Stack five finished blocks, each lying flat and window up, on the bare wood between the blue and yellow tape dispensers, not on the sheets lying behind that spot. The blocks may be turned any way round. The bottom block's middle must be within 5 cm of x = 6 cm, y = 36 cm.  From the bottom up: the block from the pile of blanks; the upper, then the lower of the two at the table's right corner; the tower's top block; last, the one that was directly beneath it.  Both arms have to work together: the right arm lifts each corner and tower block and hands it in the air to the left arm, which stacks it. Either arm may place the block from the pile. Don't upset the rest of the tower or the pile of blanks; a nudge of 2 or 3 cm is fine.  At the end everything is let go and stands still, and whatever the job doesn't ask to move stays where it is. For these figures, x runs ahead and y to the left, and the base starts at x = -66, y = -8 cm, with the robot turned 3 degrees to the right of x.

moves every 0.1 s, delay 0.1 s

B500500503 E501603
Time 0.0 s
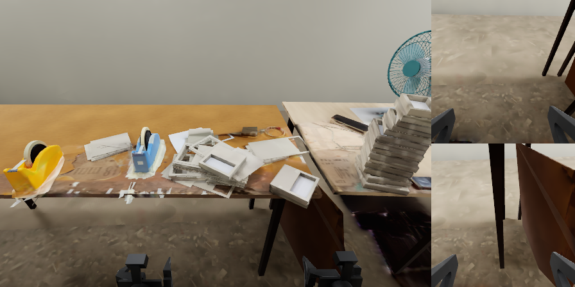C535 R577658328498536593600501502089e573649169 L458657326503535594600497498089e463648167 E500538

L500503499 E500602
L499503499 E500556
L499502500 E500510
hold
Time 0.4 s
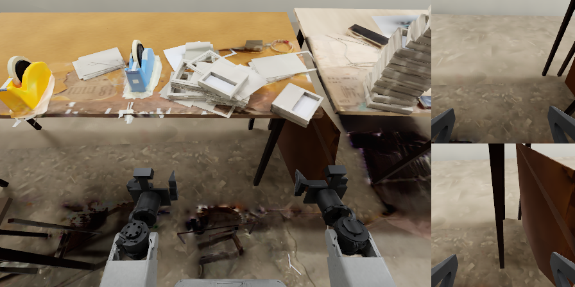C555 R573647331498536593600501502089e570639172 L454647329503535594600497498089e460638170 E500556

R500493498493500500460 L500495500499501500460
R500487497486501500460 L501489500499502501460
R501476499485501499461 L502484501499502501460
R501473501485501499481 L502482502498502501481
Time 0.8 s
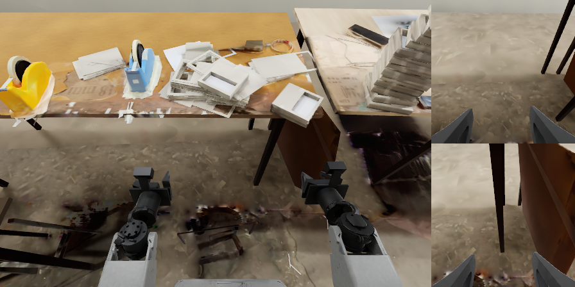C555 R572646328498550587600501502047e570640175 L454645328504537593600497497046e459638170 E500556

R501478504492501500500 L502482503498502500500
R501483503492501500500e625489532 L501487503e489502505
R501486497486500499500e676471551 L501488502500502500500e488501504
R502486492477499497500e698459573 L500486501499502502500
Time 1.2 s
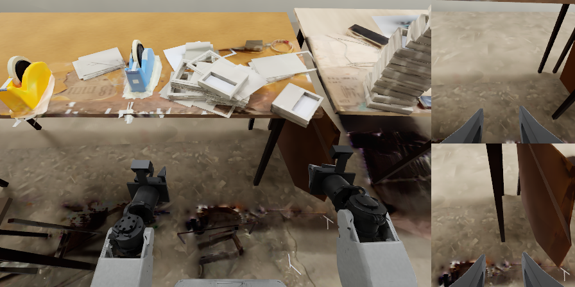C555 R572638330499558582600503499034e574643184 L455639329506538592600497495034e457638172 E500556

R506481489473497497500e690443578 L501483501499502501500
R504483487471499495500e664436571 L501486502
R506483484471498494500e642429563 L501485501499502501500
R508485482473498493500e621429554 L501482501498502501500
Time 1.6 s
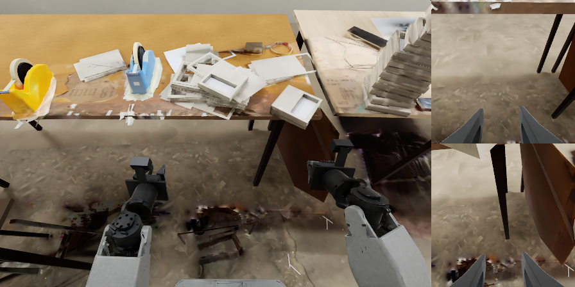C556 R572638320498562578600507497034e597642180 L457641321509539592600498491034e453641164 E500556

R510487482475499492500e600432545 L502477501498503501500
R511488483478499492500e579437535 L503477501498502501500
R511488485483499492500e559443526 L502477501498502501500
R510485489488499493500e539450517 L502478501497502501500
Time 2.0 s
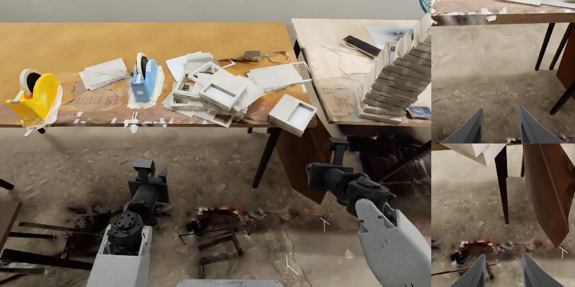C556 R573641322498573568600505498034e615638192 L458644325511541590599499489034e452641169 E500556

R507479496494499496500e519458508 L502477502498503501500
R504475499 L502476503499503501500
R499476499 L502477502498503501500
R500478499498500499500e498468499 L502479502498502501500e490468504
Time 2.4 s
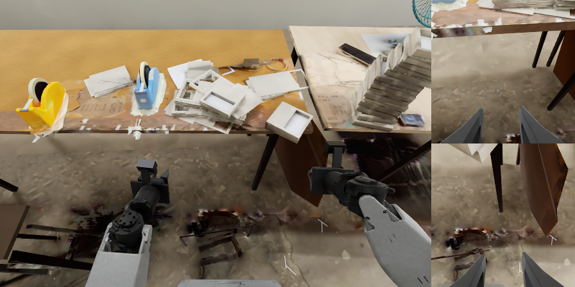C557 R574648318501578562600501498034e622637193 L458650324514544589599500484034e448644169 E500556

R501476499e498464499 L503477503498502501500e489463503
R501476499e498464498 L503476503498503501500e490463504
R500476498498500500500e497465498 L502477503498503501500e492465505
R500476498498500500500e498466498 L504477503498503501500e492466506
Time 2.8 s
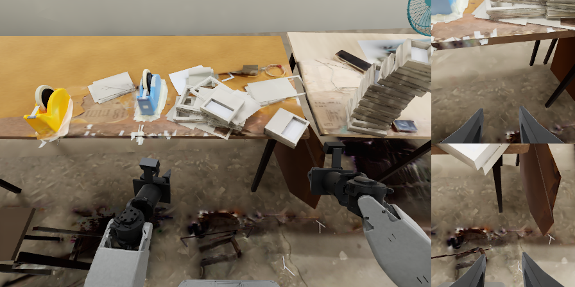C556 R576647320501579562600500499034e624635195 L461650327516546587598501482034e446643172 E500556

R500476498 L506478504497504501500
R500477498498500500500 L506478505497504501500
R500479498e498467498 L505479507498504502500e491468510
R502477498e497464497 L508480506497504501500e491464509
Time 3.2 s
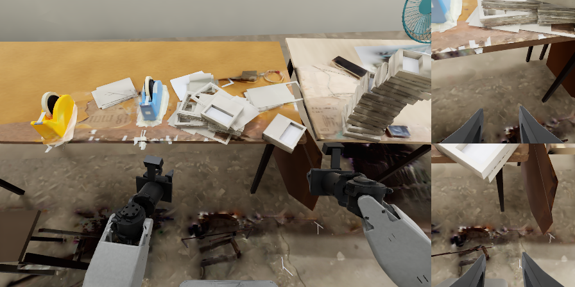C556 R572650317500580561600501499034e621637192 L460654326521550584597501476034e438645173 E500556

R501476498498501499500e497463497 L508481505496504501500e491463510
R501476498e497464498 L507479507497504502500e491464511
R500477497497500499500e498465498 L509480508497505502500e491466513
R499478497e498466498 L510481508496505502500e491467514
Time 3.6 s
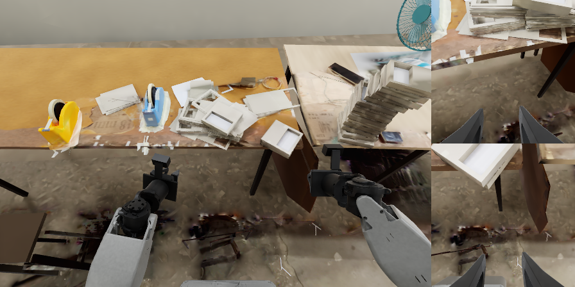C555 R580652323500580560600500500034e630637199 L470658331522554581596501473034e446646181 E500556

R500477498 L509483508496505502500
R501477498 L510483509497505502500
R500477498498500500500 L510485509497505502500
R500479497e498468498 L511487510497505502500e491469518
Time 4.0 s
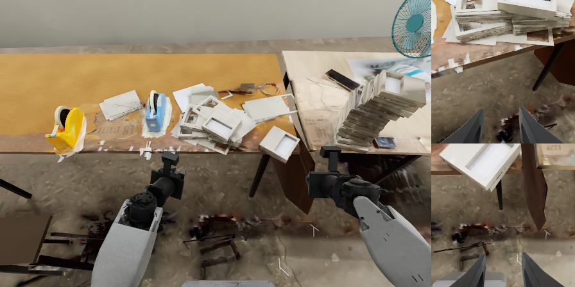C556 R573653322500581558600501500034e623636198 L469662335528559576593502465034e435645188 E500556

R502477498e497465498 L512488510496505502500e491465519
R502476498e497465498 L511487510496505502500e492465519
R501476498498501499500e497465498 L511486511496504502500e495466520
R500477498 L511488511496504502500e495467520
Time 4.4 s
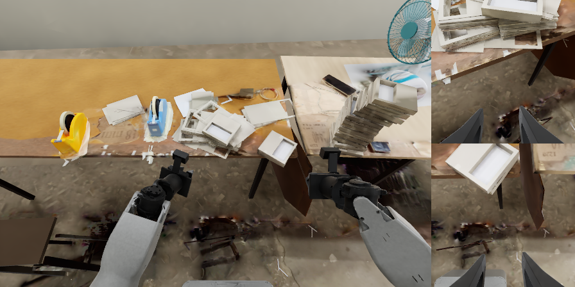C556 R577650323501582557600500499034e625631199 L478664340532563571591502458034e434642197 E500556

R499478497498500500500 L512489511496505502500
R499478497 L511490511497505502500
R500477497498500500500 L511491512497505502500
R500479497e499467499 L512493512496505502500e498468521
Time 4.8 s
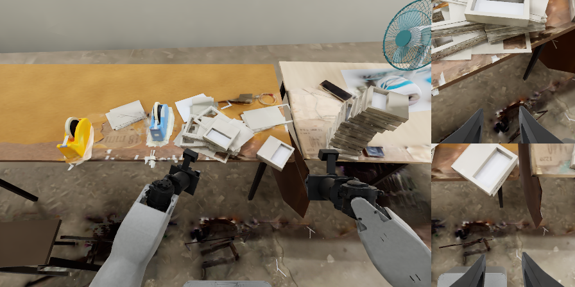C557 R572655319500583556600501499034e621634196 L481675341536568564587501450034e428646203 E500556

R502477498e498464499 L512494511496504502500e499464521
R501476498497500499500e498463499 L511491512497504502500e500463521
R501483499e499473500 L505490509498503501500e500472513
R500485499e501481500 L505491507498502501500e499482512
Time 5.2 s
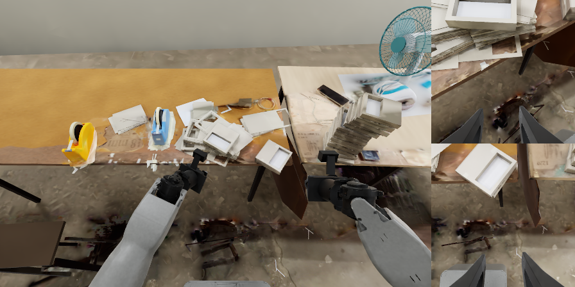C556 R571658314500584555600501499034e620637192 L484686339538572559584500446034e427649205 E500556

R500485499 L506492507498502501500
R501486499 L508497506498503501500
R500488499 L503494506
R500491499 L501494505
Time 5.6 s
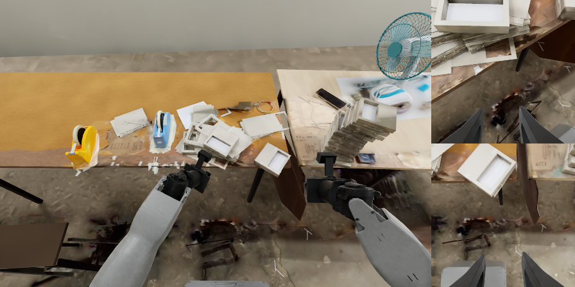C556 R577659318500584554600500500034e627635195 L492690344538574555582500443034e433648212 E500556

R501491499 L503497503499501501500
R502490499e497482499 L504498503498502501500e499480509
R501488499498501499500 L505495505
R500489499 L503492505499502500500
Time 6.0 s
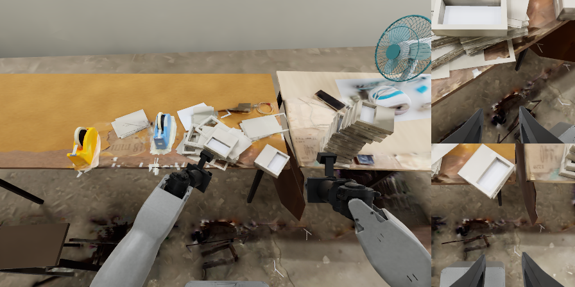C556 R575657319501584554600499499034e624633196 L491691346539575553581500442034e430646216 E500556

R498492499e502496501 L501492504e497496506
R499496499e503501500 L499495503e497501503
R499498499e503502500 L499499501e498503501
Re503503501 Le498504500
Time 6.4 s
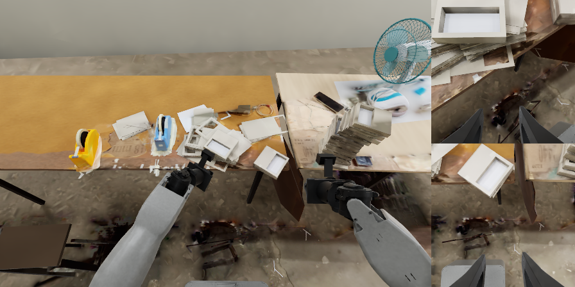C556 R575660316501585553600499499034e623635193 L492694345539575553580499441034e430647216 E500556

Re503503501 Le498504500
Re503503501 L500498500e498504500
Re503502501 L500498500e498504500
Re503502501 L500498500e498504500
Re503502501 L500498500e498504500
Re503502501 L500498500e498504500
Re503502501 L500498500e498504500
Re503502501 L500498500e498504500
Re503502501 L500498500e498504500
Re503502501 L500498500e498504500
Re503502501 L500498500e498504500
Re503502501 L500498500e498504500
Re503502501 L500498500e498504500
Re503502501 L500498500e498504500
R500498500e503502501 L500498500e498504500
Re503502501 L500498500e498504500
Re503502501 L500498500e498504500
Re503502501 L500498500e498504500
Re503502501 L500498500e498504500
Re503502501 Le499504500
Re503502501 Le499504500
L500498500 B505500500
L500498500 B510501500
B515501500
